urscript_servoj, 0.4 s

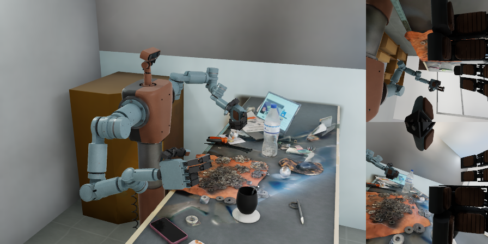R joints 96 -69 91 107 -36 -13 -45, 423 -479 254, 20 98 0, -97 20 15, 70, tips -74 -65 114, -91 -146 119, -68 -159 116, -14 -81 61, 5 -92 52. L joints -165 -37 -14 118 -25 -32 44, 412 152 196, -54 -83 -14, 75 -40 -52, 69, tips -75 69 111, -87 149 116, -63 161 113, -12 83 62, 8 92 54. Torso joints 261. Base. Head 0 21. Camera 803 -1665 850, -32 88 -34, 94 34 0
servoj([1.6694, -1.1998, 1.5967, 1.8692, -0.6278, -0.2286, -0.7783]) # right
rq_move(132) # right
set_thumb([-0.074, -0.065, 0.114]) # right
set_index([-0.091, -0.146, 0.119]) # right
set_middle([-0.068, -0.159, 0.116]) # right
set_ring([-0.014, -0.081, 0.061]) # right
set_little([0.005, -0.092, 0.052]) # right
servoj([-2.8848, -0.6401, -0.2413, 2.0553, -0.4364, -0.5625, 0.7753]) # left
rq_move(135) # left
set_thumb([-0.075, 0.069, 0.111]) # left
set_index([-0.087, 0.149, 0.116]) # left
set_middle([-0.063, 0.161, 0.113]) # left
set_ring([-0.012, 0.083, 0.062]) # left
set_little([0.008, 0.092, 0.054]) # left
set_torso([0.261])
set_base([0.000, 0.000, 0.0000])
set_head([0.0002, 0.3631])

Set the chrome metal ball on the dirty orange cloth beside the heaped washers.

rq_move(129) # right
set_ring([-0.014, -0.082, 0.062]) # right
set_little([0.005, -0.092, 0.053]) # right
rq_move(132) # left
set_thumb([-0.075, 0.070, 0.111]) # left
set_index([-0.086, 0.149, 0.116]) # left
set_ring([-0.012, 0.082, 0.061]) # left
set_base([0.020, 0.002, 0.0017])
